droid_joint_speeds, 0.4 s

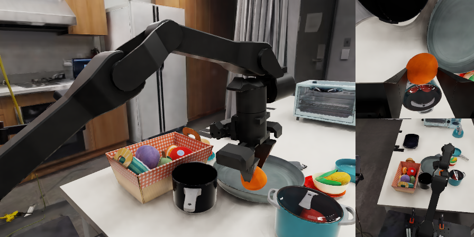R joints -7 145 134 -72 1 -106, 510 -63 114, 10 -2 -99, 98 15 10, 45. Camera 109 -312 367, 60 75 -27, 78 -63 -3

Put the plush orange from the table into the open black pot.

[0.00, -0.05, 0.02, -0.03, 0.00, 0.00, 0.54]
